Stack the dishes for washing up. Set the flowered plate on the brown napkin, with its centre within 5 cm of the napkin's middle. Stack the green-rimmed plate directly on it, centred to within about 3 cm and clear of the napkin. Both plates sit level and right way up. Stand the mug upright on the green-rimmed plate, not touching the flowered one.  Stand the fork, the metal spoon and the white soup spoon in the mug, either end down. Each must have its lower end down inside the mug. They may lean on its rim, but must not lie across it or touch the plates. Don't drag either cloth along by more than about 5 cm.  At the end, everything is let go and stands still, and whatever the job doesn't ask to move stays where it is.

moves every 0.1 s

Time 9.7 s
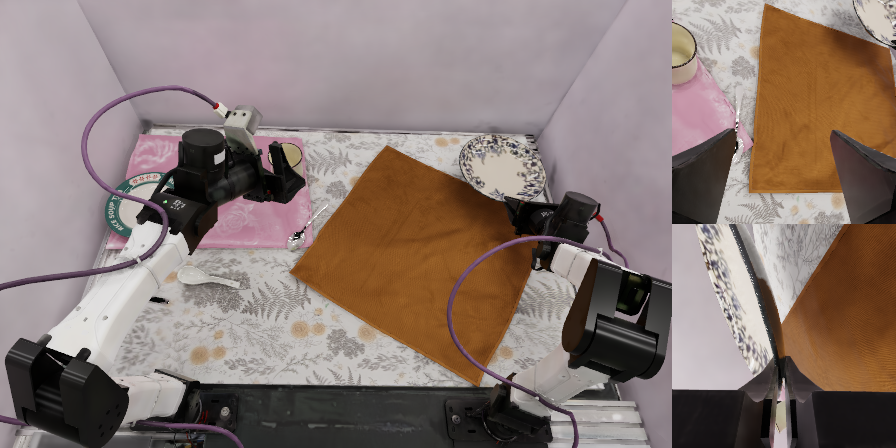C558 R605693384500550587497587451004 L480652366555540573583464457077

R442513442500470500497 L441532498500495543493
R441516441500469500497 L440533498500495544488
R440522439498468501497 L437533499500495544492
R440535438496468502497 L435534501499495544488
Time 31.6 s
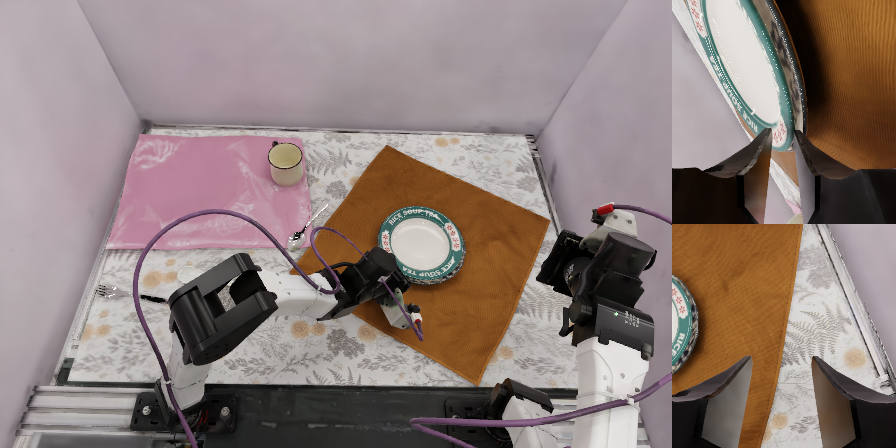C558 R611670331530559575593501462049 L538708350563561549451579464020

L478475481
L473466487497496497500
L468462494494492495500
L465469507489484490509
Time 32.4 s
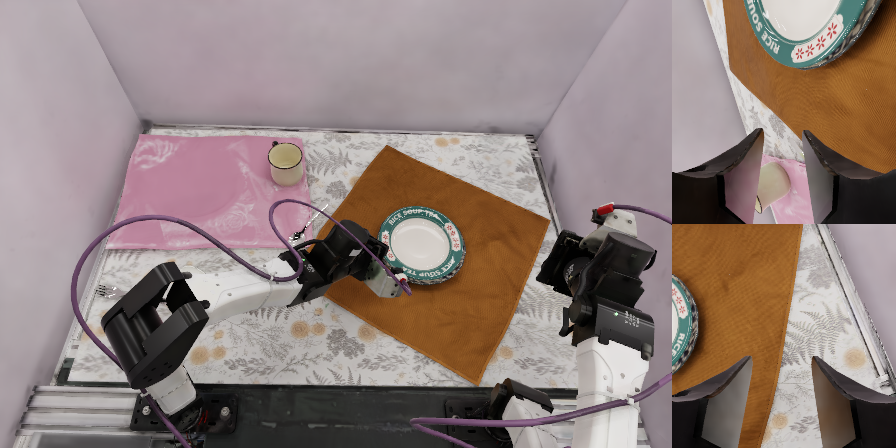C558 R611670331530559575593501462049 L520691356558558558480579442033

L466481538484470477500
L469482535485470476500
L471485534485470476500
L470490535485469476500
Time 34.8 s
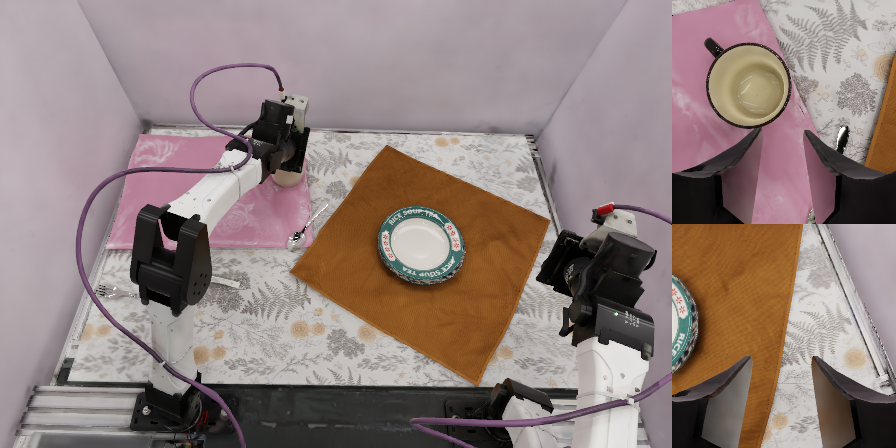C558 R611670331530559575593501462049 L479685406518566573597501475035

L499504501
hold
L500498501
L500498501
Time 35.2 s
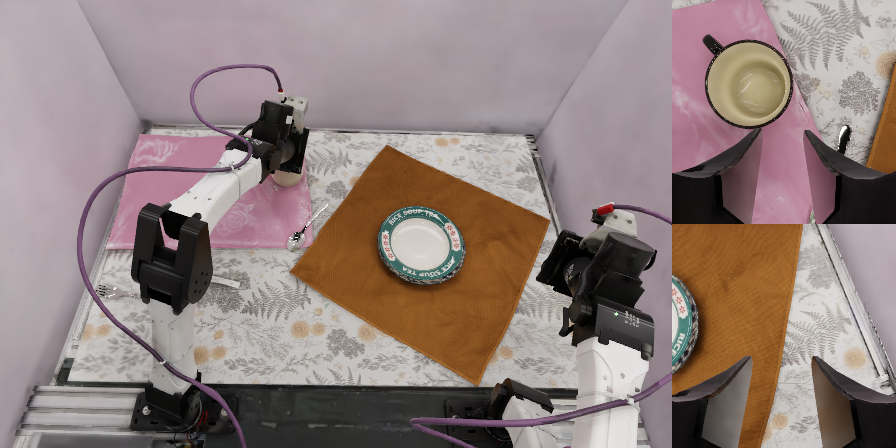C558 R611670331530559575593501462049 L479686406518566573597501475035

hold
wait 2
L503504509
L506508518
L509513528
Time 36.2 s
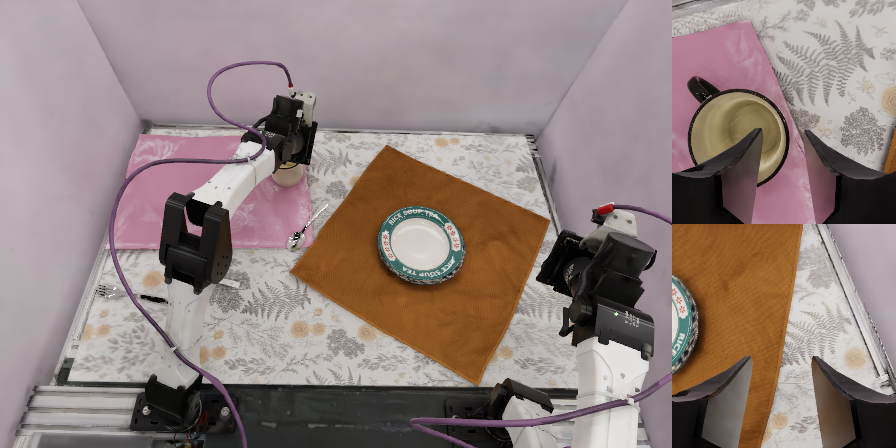C558 R611670331530559575593501462049 L483693418518566573597501475035

L502523507
L500520503
L501517503
L500514502
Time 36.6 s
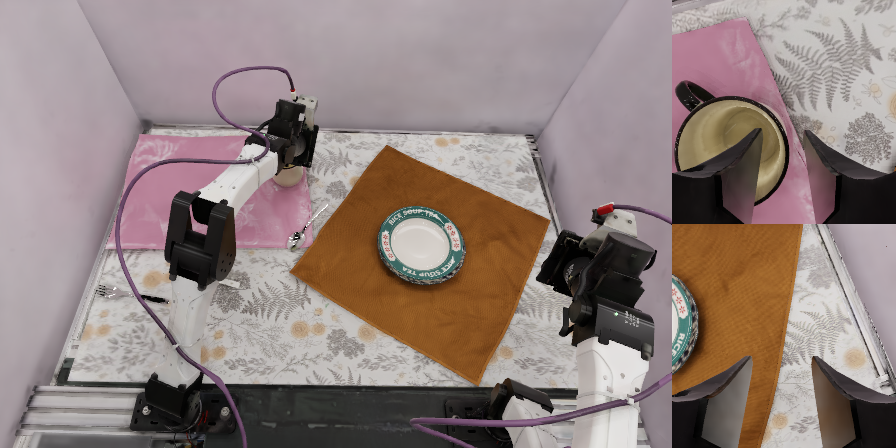C558 R611670331530559575593501462049 L484697420518566573597501475035

L500515500
L499514499
L499513499
L499513498
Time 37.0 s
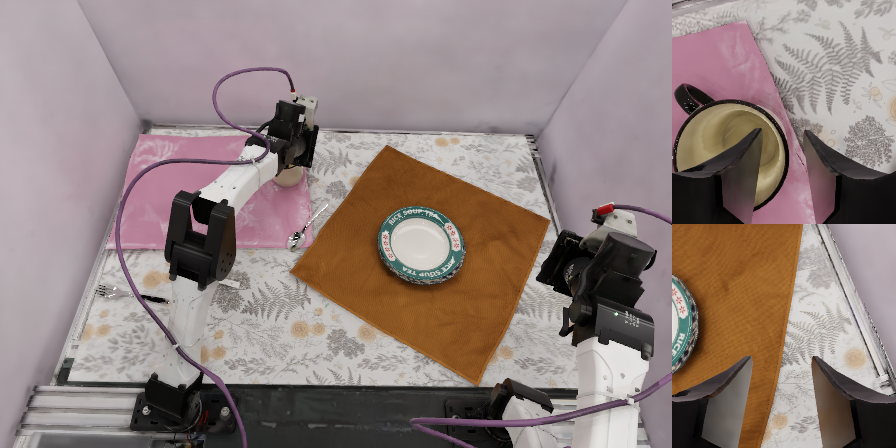C558 R611670331530559575593501462049 L484697420518565574597500475035

L499514497
L499512497
L499508498
hold
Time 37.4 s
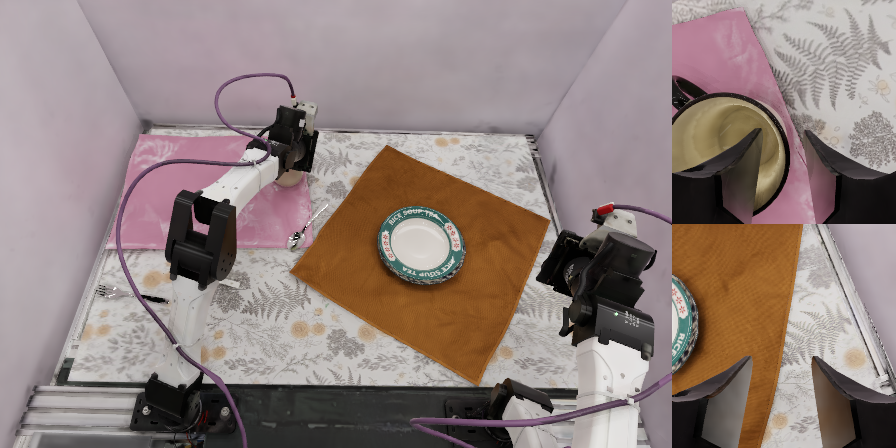C558 R611670331530559575593501462049 L483701419518567572597501475035

L500498501
L500497501
L500498500
L500498500
L500498500
L500498500
L500498500
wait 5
L500498500
hold
hold
hold
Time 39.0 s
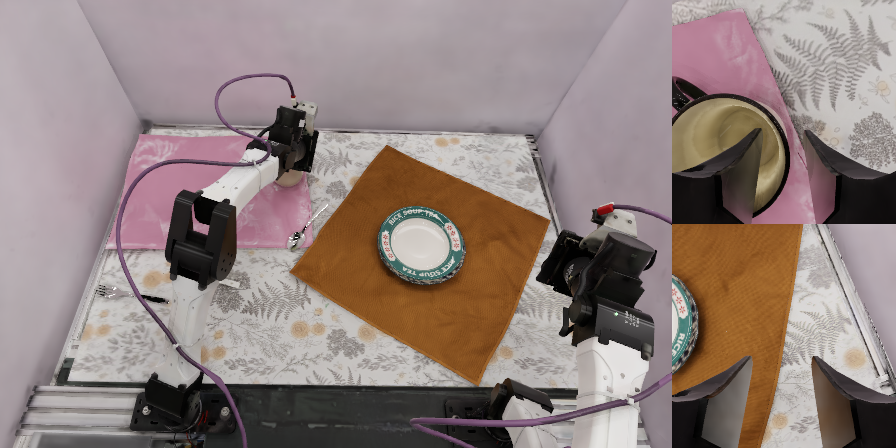C558 R611670331530559575593501462049 L483701419518566573597501475035

L500498500500500500465
L500498500500500500465
L500498500500500500478
L501500499500501499490
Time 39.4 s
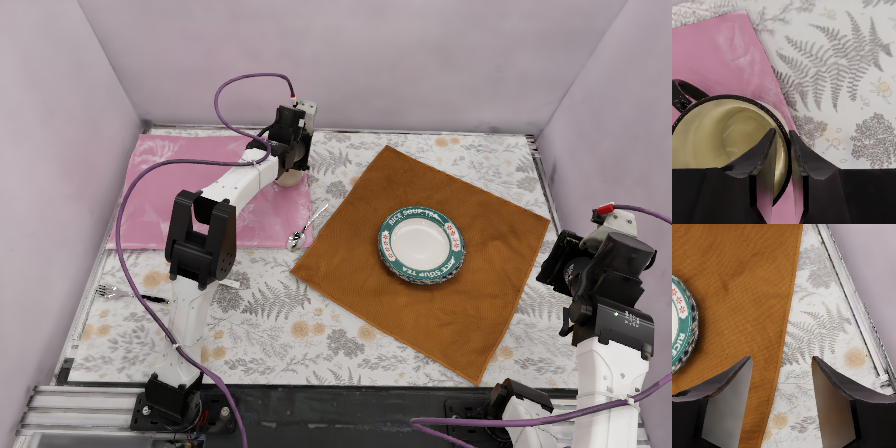C558 R611670331530559575593501462049 L483701420518566573597501476011

L501500499500501499490
L501500499500501499490
L501491499500501501490
L501482499500501503490
L501468499500501505490
L501456500500500507491
L502454501501500507492
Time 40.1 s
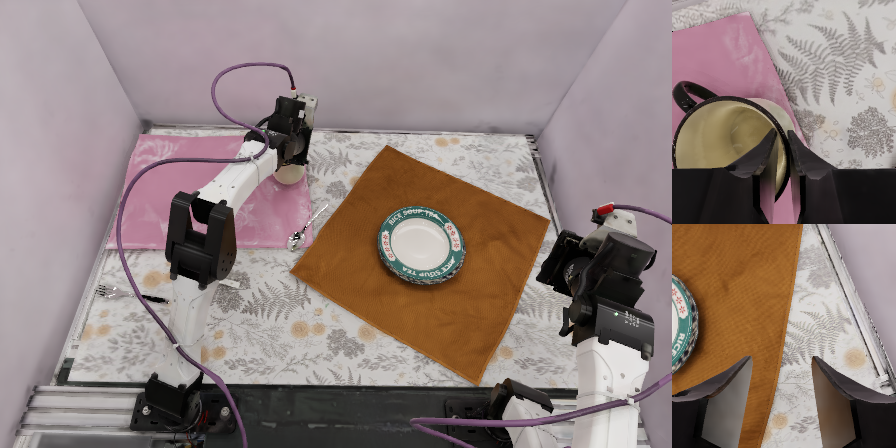C558 R611670331530559575593501462049 L483694419517569571597502475009

L500456503502500508492
L499466502502499508492
L499475500502499508492
L499484500502499507492
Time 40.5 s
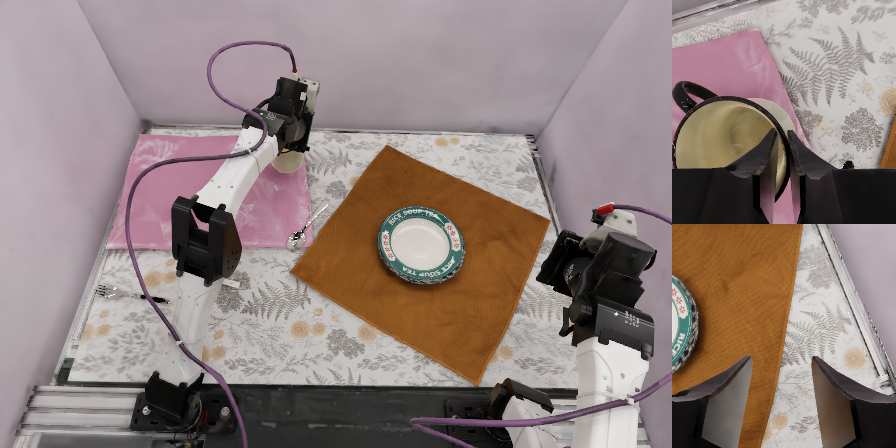C558 R611670331530559575593501462049 L483686419515570570597505475009

L499489501502500506492
L499488504504500505492
L500485507506500504492
L500483507507499504492
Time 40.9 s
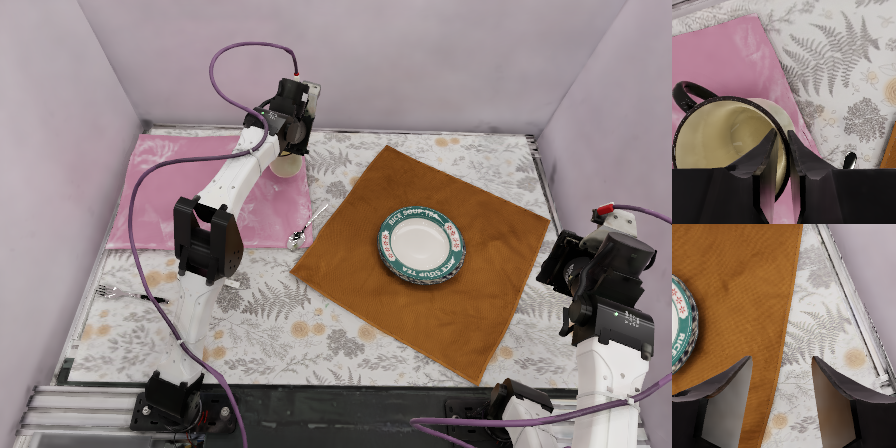C558 R611670331530559575593501462049 L482688418513573567596506474009

L500482508508499503492
L508477501507501503492
L515473494507503501492
L530468479506506500492
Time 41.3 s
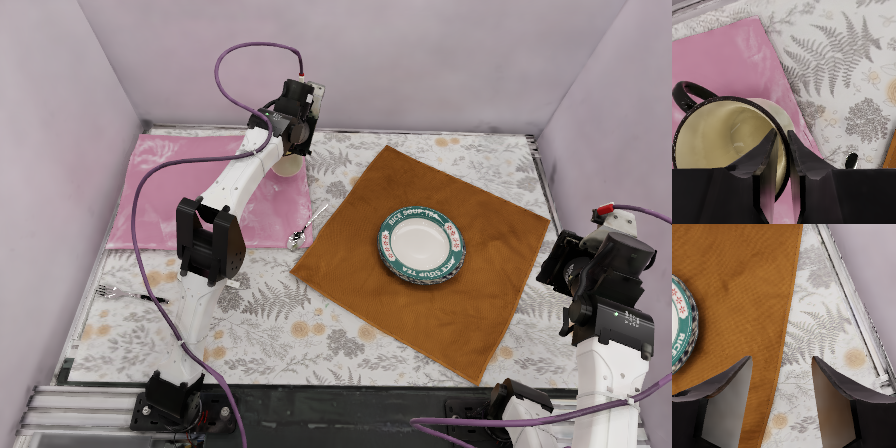C558 R611670331530559575593501462049 L484687417511572568596510473009

L542463467506509499492
L553461455505512498492
L559458452506515497492
L561463454507515496492
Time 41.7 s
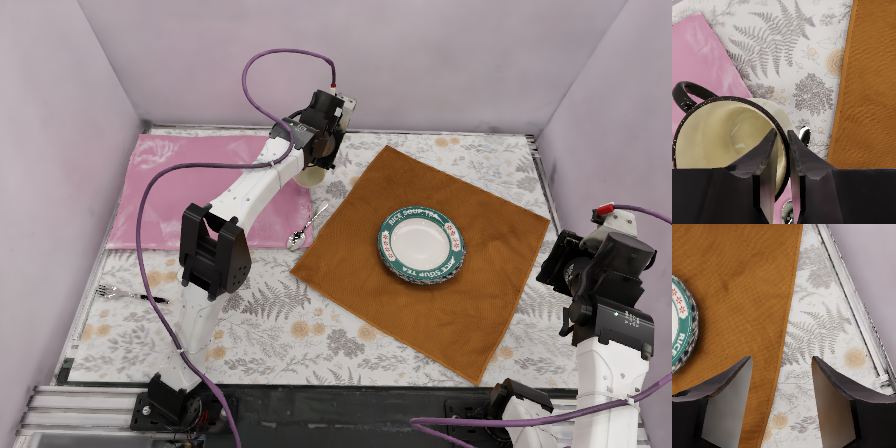C558 R611670331530559575593501462049 L501682403520572566591511460009

L559473455506515496492
L558481455504514497492
L558486455503514497492
L559485454503514497492
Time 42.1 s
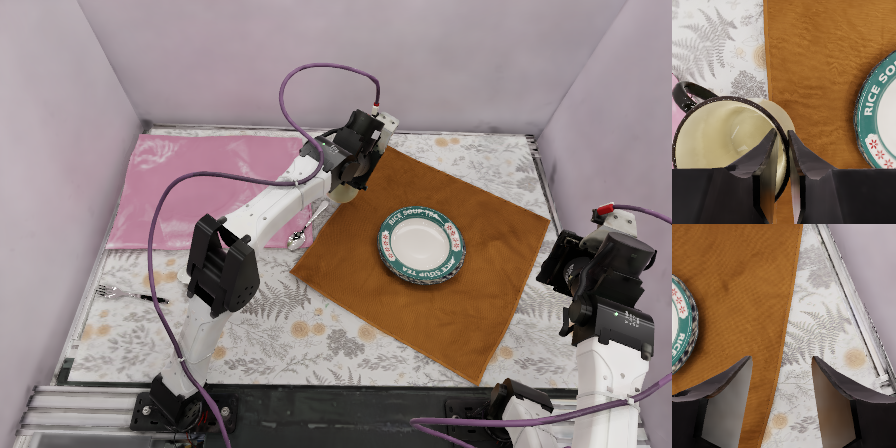C558 R611670331530559575593501462049 L521681389531571563583511446009

L558484453503513497492
L557483454503513496492
L557484455503512496492
L558487459503513496492
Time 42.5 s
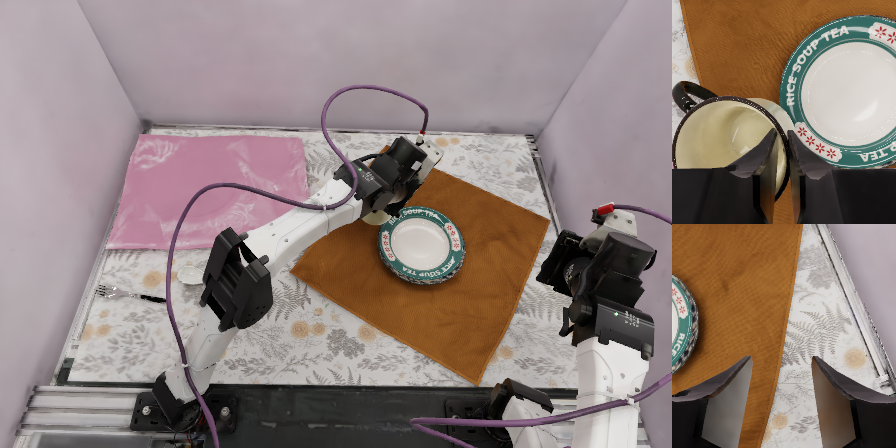C558 R611670331530559575593501462049 L541680372542571557573511432009

L560492463503513496492
L556506470501511497492
L550523474499509500492
L539531482498507502492
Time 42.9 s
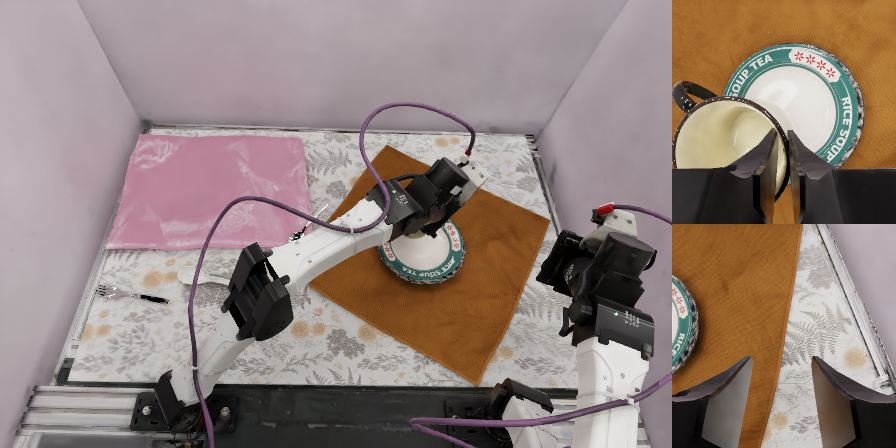C558 R611670331530559575593501462049 L560680361552567553563511424009

L532530488498506502492
L521520494499504501492
L515511498500503499492
L507503500
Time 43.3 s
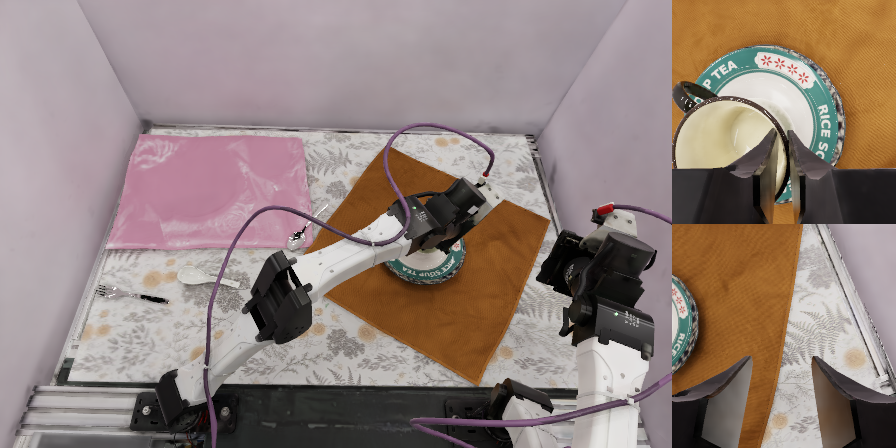C558 R611670331530559575593501462049 L567688358552569549560511421009

L505498500
L504497501
L504497502
L503497502
L503497502
L504497501
L504497500
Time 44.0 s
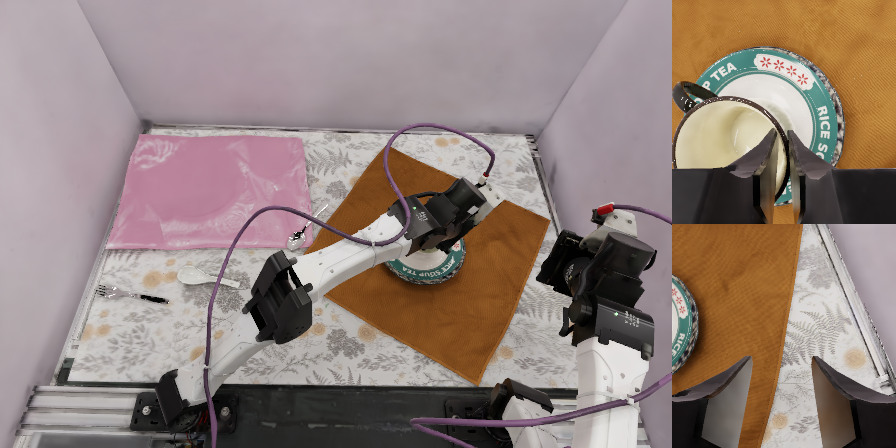C558 R611670331530559575593501462049 L567688358553569549559511420009

L503498500
L502499500
hold
hold
